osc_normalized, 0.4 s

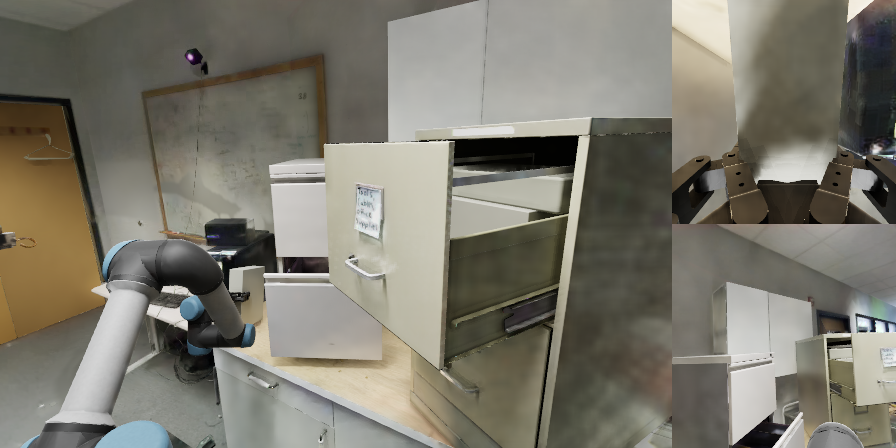R 644 453 164, 93 26 -27, -27 96 -1, 54. Camera -200 -565 749, 82 52 -24, 53 -85 -4

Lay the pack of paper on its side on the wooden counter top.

[0.034, 0.000, 0.080, -0.007, 0.013, -0.001, 0.64]
